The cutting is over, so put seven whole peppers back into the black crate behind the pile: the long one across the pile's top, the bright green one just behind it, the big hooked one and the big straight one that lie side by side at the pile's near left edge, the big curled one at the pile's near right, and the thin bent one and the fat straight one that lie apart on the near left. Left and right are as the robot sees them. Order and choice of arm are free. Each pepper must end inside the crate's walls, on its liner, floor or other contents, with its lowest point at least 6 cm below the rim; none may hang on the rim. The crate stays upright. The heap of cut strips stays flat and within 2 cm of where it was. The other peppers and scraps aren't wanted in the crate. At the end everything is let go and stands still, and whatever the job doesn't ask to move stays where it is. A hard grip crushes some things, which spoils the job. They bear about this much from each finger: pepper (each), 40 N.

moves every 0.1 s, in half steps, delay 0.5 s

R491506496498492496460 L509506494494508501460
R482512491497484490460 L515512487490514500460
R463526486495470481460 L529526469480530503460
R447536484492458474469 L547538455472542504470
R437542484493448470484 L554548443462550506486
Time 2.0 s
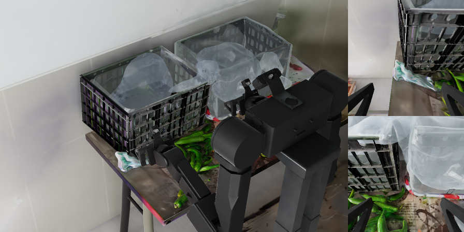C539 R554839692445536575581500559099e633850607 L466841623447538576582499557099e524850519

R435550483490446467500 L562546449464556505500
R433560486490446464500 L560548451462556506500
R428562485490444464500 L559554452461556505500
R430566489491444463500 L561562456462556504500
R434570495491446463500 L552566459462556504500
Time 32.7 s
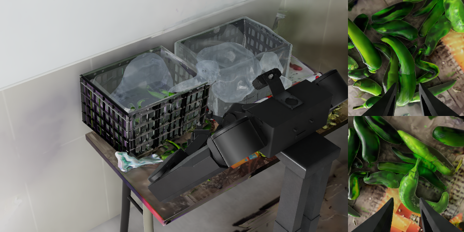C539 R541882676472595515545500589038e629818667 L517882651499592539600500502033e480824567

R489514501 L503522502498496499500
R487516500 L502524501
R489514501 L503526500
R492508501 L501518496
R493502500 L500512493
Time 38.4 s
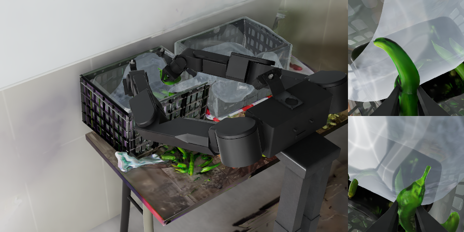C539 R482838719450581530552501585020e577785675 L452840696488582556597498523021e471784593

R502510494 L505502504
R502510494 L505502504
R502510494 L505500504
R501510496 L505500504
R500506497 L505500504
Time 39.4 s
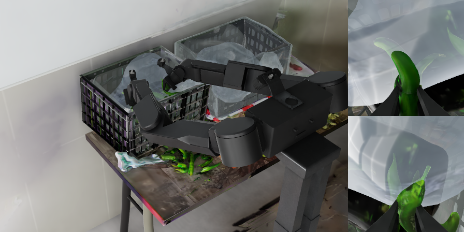C539 R483845719453583532556499583020e575790672 L451846695485583553596500527021e474789595

hold
hold
hold
R500500500500500500516 L498500499500500500514
R500500500500500500516 L498500499500500500510
R500500500500500500510 L498498499500500500505
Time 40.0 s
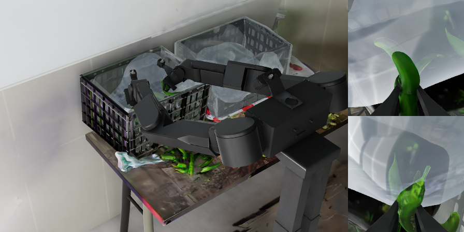C539 R483845718453583532555499583020e575790672 L452846695485583553596500527021e474789595

L497500498
R500494500 L497482498
R500488500 L498464496
R500472500 L501420496
R502460501 L497386490503502502500
R505444506 L510360480505506504500
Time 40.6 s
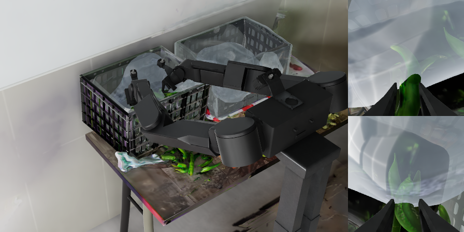C539 R483845718453583532555499583034e575790672 L452846696486583554596500527031e474789594

R515434514 L527334478506508502500
R521416516504500505500 L560346461506514502500
R521402511505498506500 L581372441505516504500e461492445
R530402507507496508500 L598428421503518502500e467514437
R536406505506494509500 L605472412502518501500
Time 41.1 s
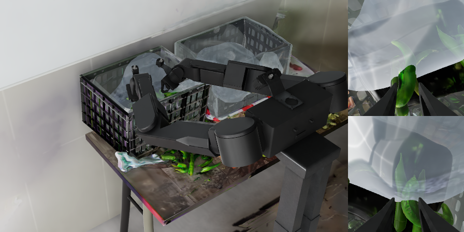C539 R483842715454584530555500584034e577790673 L455834690486587547596500527031e470787590

R548414504506492509500 L605538406494520501500
R558420504506494509500 L598570414493520502500
R564432499506492509500e578506520 L588592424490518500500e493530460
R568444494504490508500e582510515 L577602436492518501500e496524466
R570466493502492507500 L561610441490516503500
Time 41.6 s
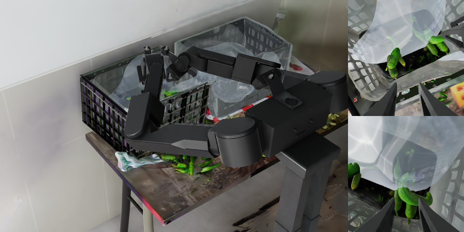C539 R490825716453583531553499585034e587788678 L473810675491587548598500519031e462786579

R575474497502492507500 L557624448490512500500
R569478495502492507500 L555634451488512499500
R565482494504492505500 L550630458490512500500
R554488491501492506500 L540626465490510500500
R549490495502494504500 L536628472488508499500
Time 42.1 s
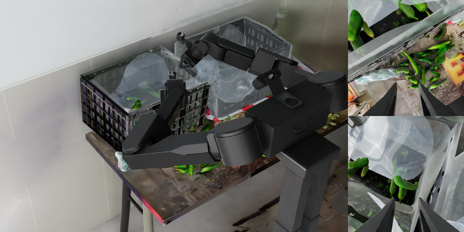C539 R505811716446578531548499588034e605788682 L493832659497590544600501505031e462797570

R541492499 L529610479490506500500
R535492497500498503500 L521594483492504501500
R525496497 L509564489
R521500499500498503500 L504546491494502501500
R513498500 L501522496
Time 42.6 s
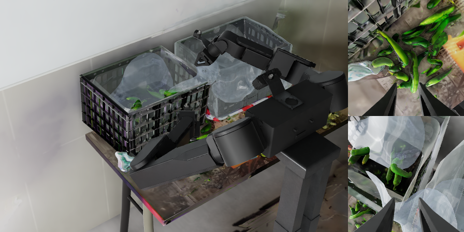C539 R519808715441576529543499590034e620790683 L506864650502592538600500495031e467810565

R510498500 L497508498
R507498500
R507498500
R507498500
R506498502
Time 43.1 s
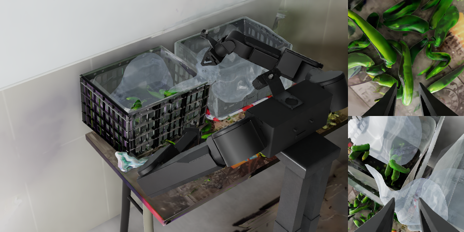C539 R523807714439574529542499591034e626790683 L510879648503594534600500492031e472816565

hold
hold
hold
hold
L498508503
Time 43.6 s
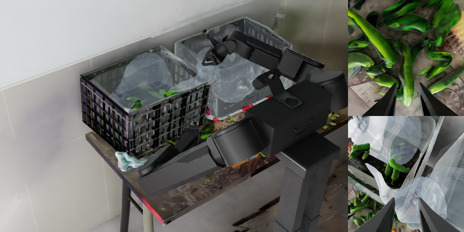C539 R524807714439574528542499591034e627790683 L510879648503594534600500492031e472816566

L497514508500498500500
L498518509
L506516509501498498500
L507518508
L506522505
L505524506
L508520506
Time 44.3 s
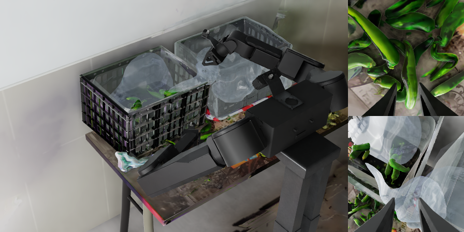C539 R524807714439574528541500591034e627790683 L508881649502594535600501493031e472817566

L508522503
L506522502
L505524504
L505522504
L504514501
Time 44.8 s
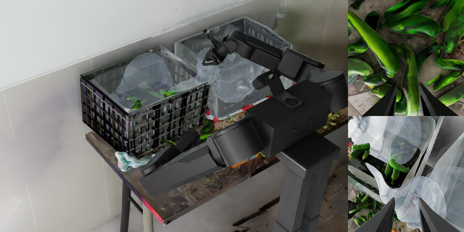C539 R524807714439574528541500591034e627790683 L508885651502593536600501493031e474818568

L507508498
L507504498
L507504498
L506502499
L504500501
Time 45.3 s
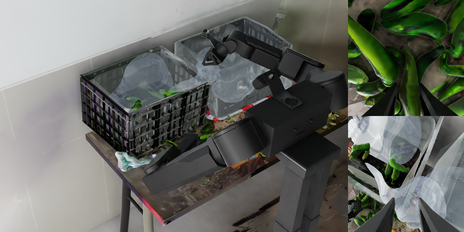C539 R524807714439574528541500591034e627790683 L508889652502594535600501493031e476819569

L504500501
hold
hold
hold
hold
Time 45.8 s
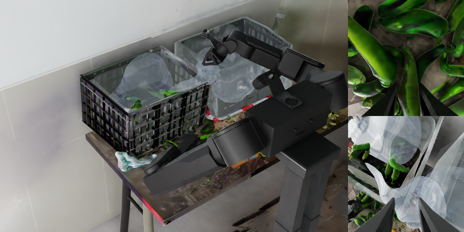C539 R524807714439574528541500591034e627790683 L509890652502594535600500493031e476819569

L500500500500498500495
L500500500500498500495
L502498501500500500491
L502498501500500500491
L500498500500500500491
L500498500500500500493
L499498502500500500495
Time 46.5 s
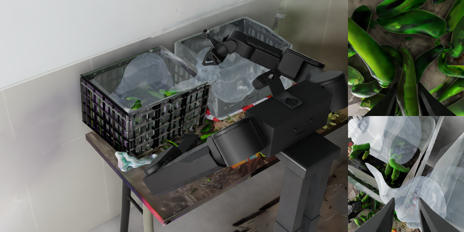C539 R524807714439574528541500591034e627790683 L509890652502594535600500494026e477819569

L499498502500500500495
L499482502500500500505
L499468502
L497430508
L491402508504498501500
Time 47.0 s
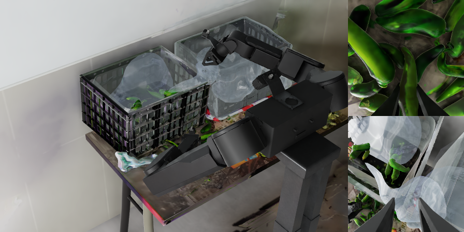C539 R524807714439574528541500591034e627790683 L509890652502594535600500493020e477819569

L473358525513496503500
L468334531518496503500
L470326535520496503500e462450501
L473328532520494503500e466448504
L468332536522492501500
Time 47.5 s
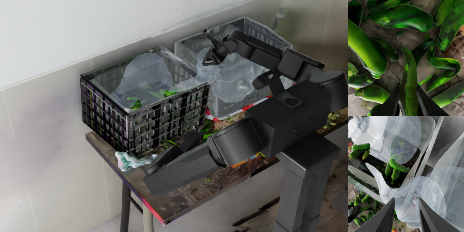C539 R524807714439574528541500591034e627790683 L512883649503595530600498494020e475817569

L461330538522492504500
L448336548524488505500
L445344556524490505500
L433366572520488503500e476408532
L420382592520488503500e484406538
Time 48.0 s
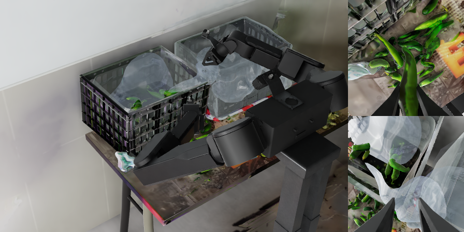C539 R524807714439574528541500591034e627790683 L507846656501592540600499500020e467806571

L396416609514486508500
L397452615510488503500
L393492617507482500500
L385514614506478499500
L401562590501476498500
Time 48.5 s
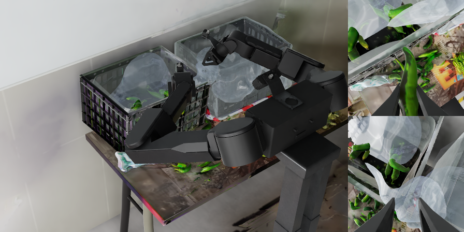C539 R524807714439574528541500591034e627790683 L494813671495584555600500509019e463790578

L413598567498470499500
L439628537494470498500
L460648512491470498500
L482644494490476500500
L488622486490480500500
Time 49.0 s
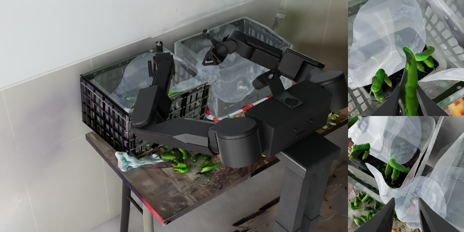C539 R524807714439574528541500591034e627790683 L474814699490579561598499517019e470782592

L487572490494488501500
L488544493496492502500
L487520497499494502500
L491510496
L494504498e504510498
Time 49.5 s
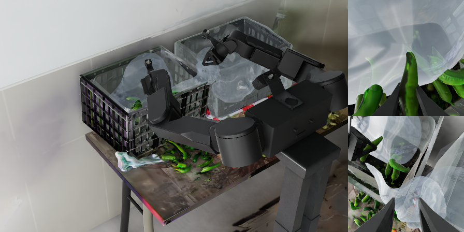C539 R524807714439574528541500591034e627790683 L467844705479580556593498537019e481788602

L496502499
L501506498
L500504497
hold
hold
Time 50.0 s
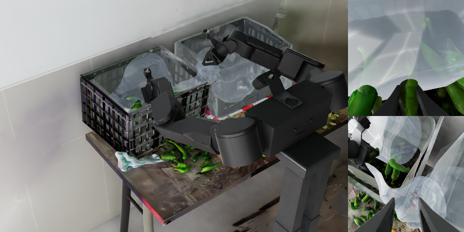C539 R524807714439574528541500591034e627790683 L465848704475581554591501540019e485791604

L497502498
hold
hold
hold
hold
L498500499499500502516
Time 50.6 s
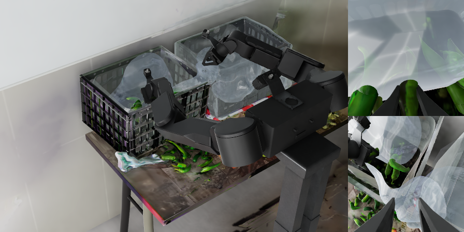C539 R524807714439574528541500591034e627790683 L466849704476581554591500541019e485792604

L498498499500500500516
L500498500500500500510
hold
L502486501
L500474500
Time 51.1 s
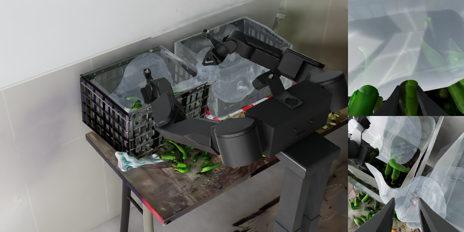C539 R524807714439574528541500591034e627790683 L466849704476581553591500541024e485792604

L502438501
L497408498
L500374497506502505500
L503344500508504506500
L513342503511506506500
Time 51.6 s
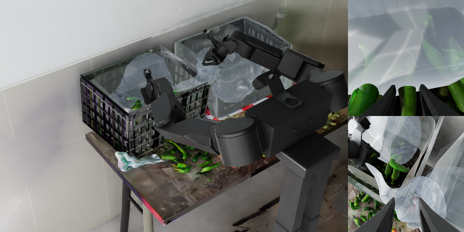C539 R524807714439574528541500591034e627790683 L467849703477582552591500541034e484791603

L516360495511506506500
L516406492506504505500
L509434492506502505500
L502458497
L496470502
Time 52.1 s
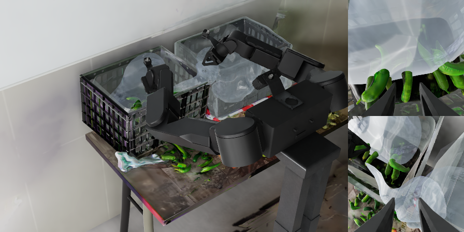C539 R524807714439574528541500591034e627790683 L468826699477583550591499542034e478788599

L490476503
L489476501
L489476501
L490476503
L493482502
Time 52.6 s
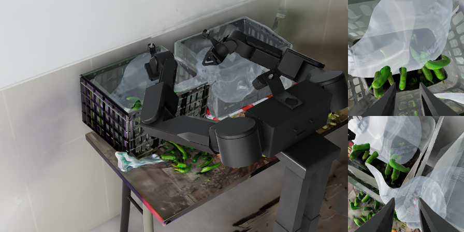C539 R524807714439574528541500591034e627790683 L472815697478582552591499541034e474783597

L499490502
hold
hold
hold
hold
hold
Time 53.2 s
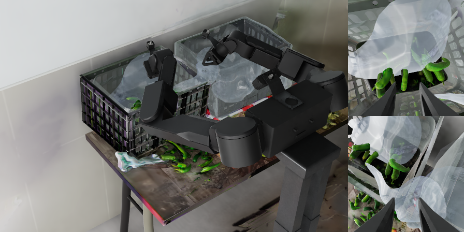C539 R524807714439574528541500591034e627790683 L470813698477581553591500541034e473782597

hold
hold
hold
hold
hold
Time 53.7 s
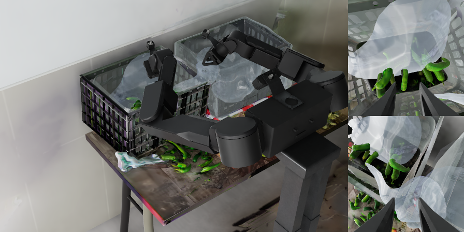C539 R524807714439574528541500591034e627790683 L470812698476581553591500541034e473782597

hold
hold
hold
hold
hold
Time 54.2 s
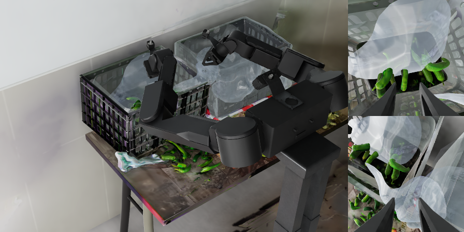C539 R524807714439574528541500591034e627790683 L470812698476581553591500541034e473782597

done
